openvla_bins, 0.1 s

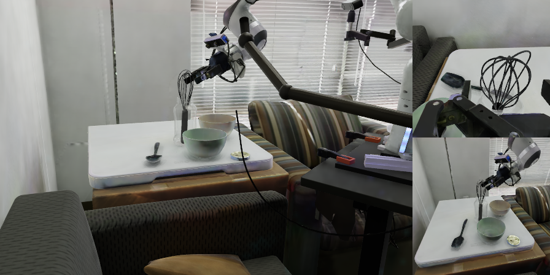R -59 -199 1306, -79 54 -31, -44 -13 89, 88. Camera 405, 1 -96 -28

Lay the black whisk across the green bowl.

126 129 127 128 128 128 242
